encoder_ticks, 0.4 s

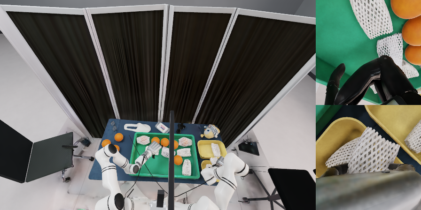R joints 62 -59 -9 -122 25 83 -24, 339 -438 108, 17 18 -97, 72 -70 0, 62, tips -14 87 130, -23 139 141, -26 81 85, -45 81 83, -54 83 61. L joints -71 -80 -5 -112 28 62 52, 399 37 120, -8 -36 -93, 81 -57 15, 90, tips 16 72 137, 27 149 140, 27 81 82, 47 80 82, 56 81 61. Camera -63 30 1229, 67 3 -75, 7 -100 2
2750,1372,1951,662,2329,2991,1775,62,-14,87,130,-23,139,141,-26,81,85,-45,81,83,-54,83,61,1239,1140,1990,773,2372,2754,2635,90,16,72,137,27,149,140,27,81,82,47,80,82,56,81,61

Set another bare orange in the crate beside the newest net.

2765,1394,1880,641,2007,2900,1721,18,-14,87,130,-23,139,141,-26,81,85,-45,81,83,-54,83,61,1419,1283,2052,784,2581,2693,2488,96,16,73,137,27,149,140,27,81,82,47,80,82,56,81,61
